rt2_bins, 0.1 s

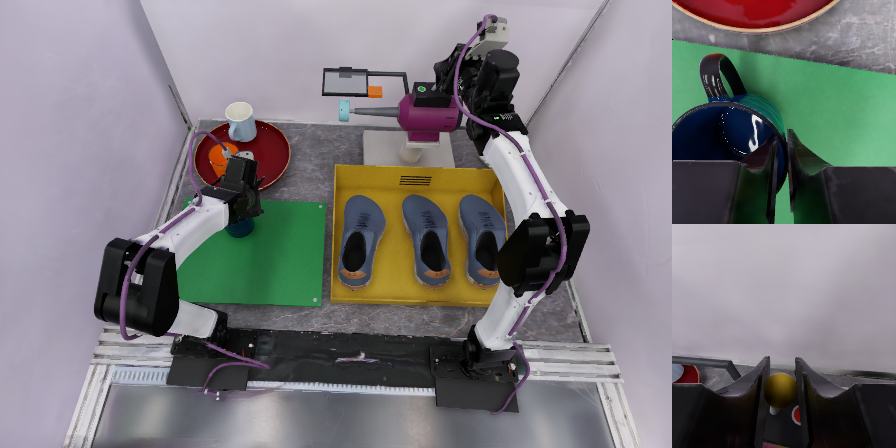R 569 -177 383, 96 27 -3, 26 -94 -20, 22. L 333 271 97, 62 13 -77, 20 -98 -1, 7. Camera -165 19 903, 50 2 -86, 7 -100 2

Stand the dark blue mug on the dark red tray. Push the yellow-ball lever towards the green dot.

0 128 129 128 127 129 128 255 128 128 132 128 128 128 255
